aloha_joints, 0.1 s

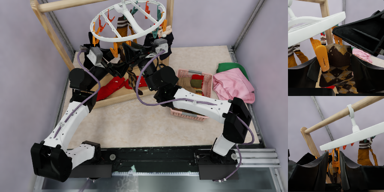R joints 59 96 80 50 26 9, 333 94 472, 77 42 48, 61 -69 -38, 27. L joints -14 63 50 38 37 -13, 327 120 416, 58 -75 32, -78 -62 -2, 72. Camera -158 16 955, 48 4 -88, 0 -100 -4
[-0.237, 1.107, 0.873, 0.657, 0.642, -0.232, 0.83, 1.024, 1.677, 1.388, 0.864, 0.446, 0.158, 0.32]

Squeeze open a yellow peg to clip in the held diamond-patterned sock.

[-0.237, 1.108, 0.884, 0.651, 0.647, -0.236, 0.72, 1.038, 1.680, 1.397, 0.870, 0.452, 0.148, 0.46]
